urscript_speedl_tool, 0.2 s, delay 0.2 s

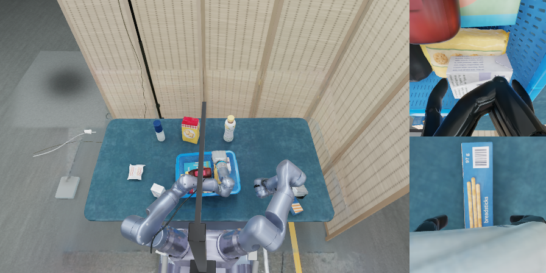R 463 1250 468, -7 97 25, 95 0 30, 86, tips -17 78 134, -25 148 142, -29 79 91, -40 82 72, -55 80 61. L 93 1230 635, 37 93 3, -6 -1 100, 91, tips 20 75 135, 33 152 138, 32 78 86, 43 81 68, 57 78 58. Camera 1325, -1 83 56, 100 1 0

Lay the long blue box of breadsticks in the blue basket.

speedl(in_tool([-0.010, -0.004, 0.045, -0.01, 0.03, -0.03]), a=5) # right
rq_move(48) # right
set_thumb([0.000, 0.000, 0.000]) # right
set_index([0.000, 0.000, 0.000]) # right
set_middle([0.000, 0.000, 0.000]) # right
set_ring([0.000, 0.000, 0.000]) # right
set_little([0.000, 0.000, 0.000]) # right
speedl(in_tool([0.043, 0.035, -0.095, -0.10, 0.01, -0.19]), a=5) # left
rq_move(11) # left
set_thumb([0.000, 0.000, 0.000]) # left
set_index([0.000, 0.000, 0.000]) # left
set_middle([0.000, 0.000, 0.000]) # left
set_ring([0.000, 0.000, 0.000]) # left
set_little([0.000, 0.000, 0.000]) # left
